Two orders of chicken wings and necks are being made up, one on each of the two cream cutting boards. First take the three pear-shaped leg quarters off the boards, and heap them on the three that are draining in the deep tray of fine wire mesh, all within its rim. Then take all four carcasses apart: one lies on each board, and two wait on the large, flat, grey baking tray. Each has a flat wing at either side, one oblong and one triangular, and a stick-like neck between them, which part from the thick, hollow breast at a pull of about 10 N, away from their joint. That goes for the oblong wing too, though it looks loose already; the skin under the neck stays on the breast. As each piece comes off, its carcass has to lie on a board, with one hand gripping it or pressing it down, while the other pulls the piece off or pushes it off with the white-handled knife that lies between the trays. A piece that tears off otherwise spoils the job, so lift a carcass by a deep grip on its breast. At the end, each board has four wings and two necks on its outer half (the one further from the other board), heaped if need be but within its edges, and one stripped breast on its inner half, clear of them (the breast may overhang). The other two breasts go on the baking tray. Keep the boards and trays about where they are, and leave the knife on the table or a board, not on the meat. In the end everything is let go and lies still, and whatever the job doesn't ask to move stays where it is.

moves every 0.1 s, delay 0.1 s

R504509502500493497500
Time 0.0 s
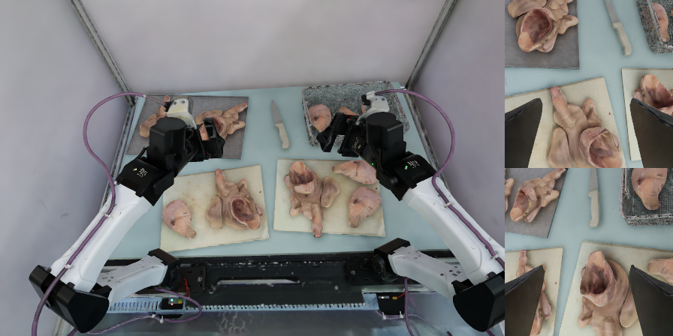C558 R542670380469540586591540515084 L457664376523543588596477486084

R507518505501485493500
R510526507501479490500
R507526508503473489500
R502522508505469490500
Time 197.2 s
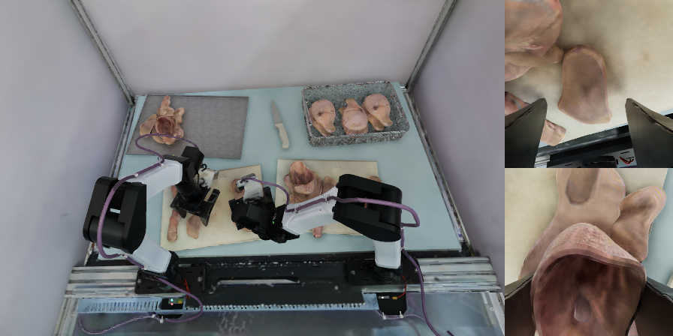C558 R482730356467557575593503538076 L438732348508600498591492459075

R514517492495498490490
R514517492495498490490
R514517492495498490490
R514517492495498490490
R514517492495498490490
R514517492495498490490
R514517492495498490490
R514517492495498490490
R509518488494496492490 L500485500
R504518483492494493490 L500470500
R503518481492493494490 L500464501
R504518483492494494490 L500471501
R504518483492494494490 L499483498
R504518483492494494490 L509490505498502501500
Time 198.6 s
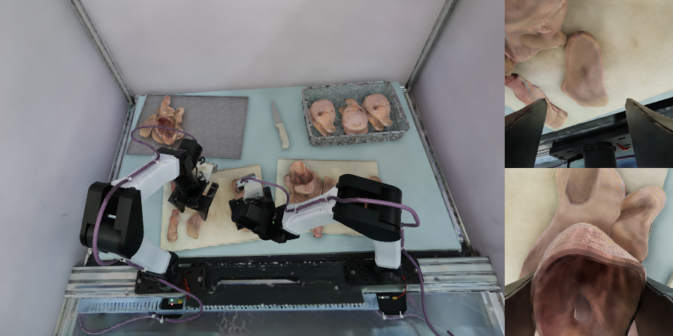C558 R482730356467557575593503538076 L438724349509600499591492459075

R504518483492494494490 L520490518498503502500
R504518483492494494490 L529488530499504503500
R504518483492494494490 L533489534498504504500
R504518483492494494490 L530490531497502505500
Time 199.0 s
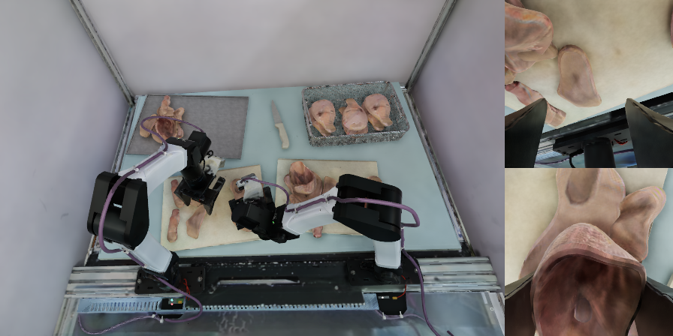C558 R482730356467557575593503538076 L444721355508600497588492454075

R504518483492494494490 L527490529497501506500
R504518483492494494490 L526490528497501507500
R504518483492494494490 L526489527497501507500
R504518483492494494490 L526489527496502507500
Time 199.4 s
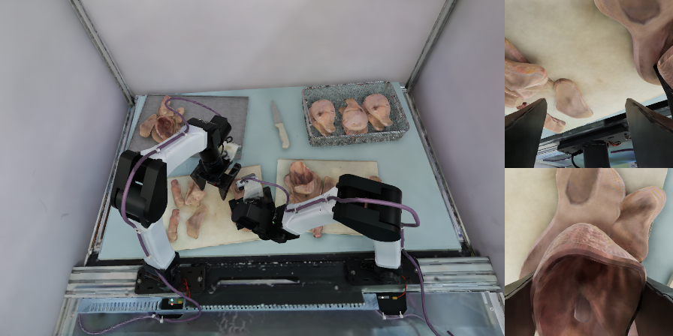C558 R482730356467557575593503538076 L455719366505600495586493450075

R504518484492494494490 L527490525496502507500
R504518483492494494490 L527491523495502508500
R504518483492494494490 L527492520495502508500
R504518483492494494490 L530497508495503509509
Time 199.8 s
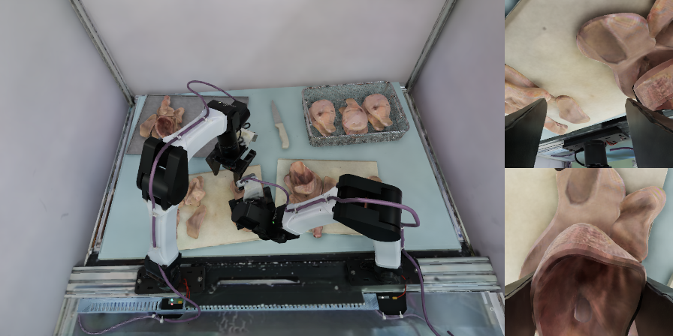C558 R482730356467557575593503538076 L467716379501600493583495445075

R504518483492494494490 L533501497494504509509
R504518484492494494490 L533504488494504510507
R504518483492494494490 L532509481494503509500
R504518483492494494490 L528513476495502509500
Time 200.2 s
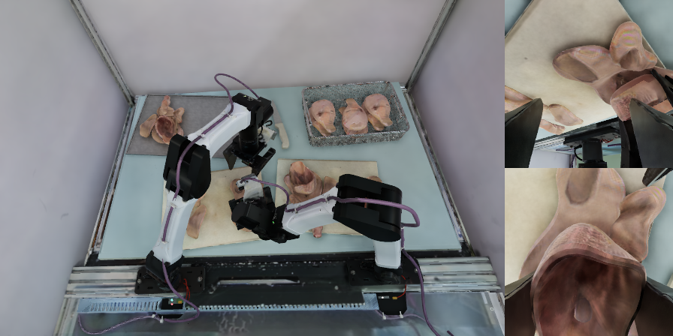C558 R482730356467557575593503538076 L478717379497599489579496439083

R504518484492494494490 L523515474496501509500
R504518484492494494490 L516511481498500507500
R504518483492494494490 L508514489500498505500
R504518483492494494490 L502516493501497504500
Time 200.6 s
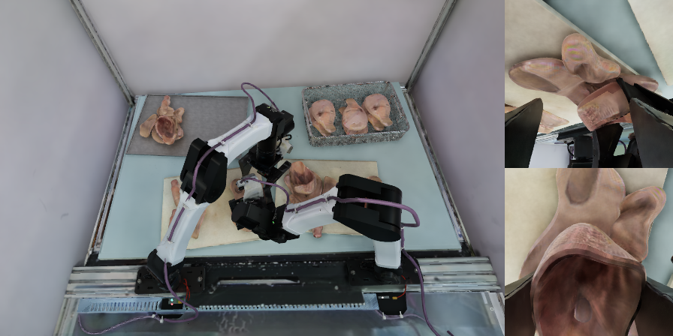C558 R482730356467557575593503538076 L487722372491598485576497435083

R504518483492494494490 L499519495501497503500
R504518483492494494490 L499516496501497502500
R504518483492494494490 L500513499502498501500
R504518483492494494490 L501511501503498501500
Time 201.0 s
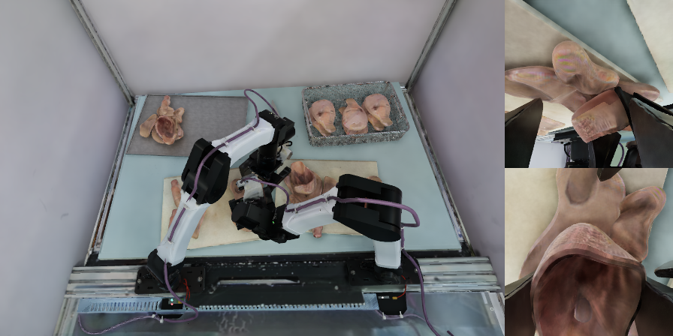C558 R482730356467557575593503538076 L487726369488598483577498436083

R504518483492494494490 L500511501503498501500
R504518483492494494490 L499511500503498501500
R504518483492494494490 L499511500503498501500
R504518483492494494490 L499510500503498501500
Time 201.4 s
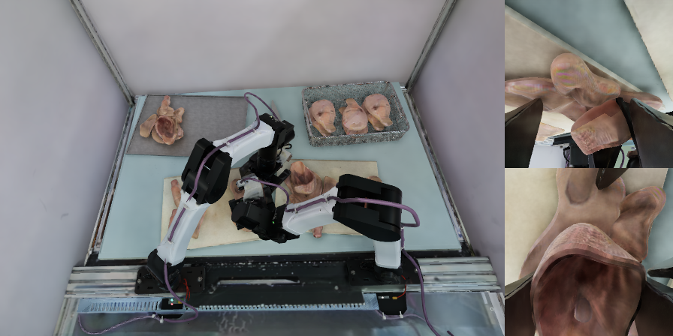C558 R482730356467557575593503538076 L486730369488598483577498436083

R504518483492494494490 L500508501504498501500
R504518483492494494490 L500504501504498501500
R504518483492494494490 L501501501503498501500
R504518483492494494490 L501499502503498501500
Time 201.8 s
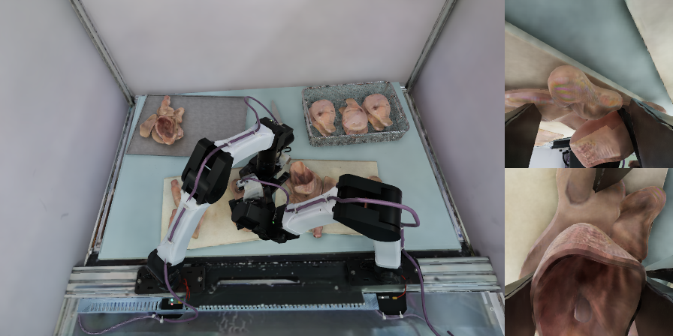C558 R482730356467557575593503538076 L486732369488598483577498437083

R504518483492494494490 L500499502503499501500
R504518483492494494490 L501499502503499501500
R504518483492494494490 L501499502503499501500
R504518483492494494490 L501499502503499500500
R504518483492494494490 L501499501
R504518483492494494490
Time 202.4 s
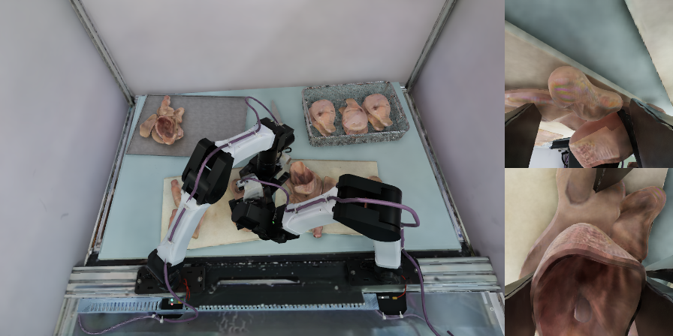C558 R482730356467557575593503538076 L486733369487598484578500437083

R504518483492494494490 L500497500
R504518483492494494490 L500497500
R504518483492494494490 L501497500
R504518483492494494490 L501497500
